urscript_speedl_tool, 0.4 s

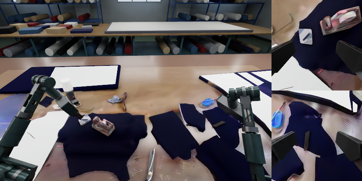R 561 550 517, 55 79 29, 45 1 -89, 80. L -345 550 541, 24 94 24, 70 0 -71, 80. Base. Head 0 36. Camera 692, 0 58 81, 100 0 0

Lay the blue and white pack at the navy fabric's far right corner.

speedl(in_tool([0.000, 0.000, 0.000, 0.00, 0.00, 0.00]), a=5) # right
rq_move(3) # right
speedl(in_tool([0.000, 0.000, 0.000, 0.00, 0.00, 0.00]), a=5) # left
rq_move(0) # left
set_base([0.050, 0.009, -0.010])
set_head([0.00, 0.00])
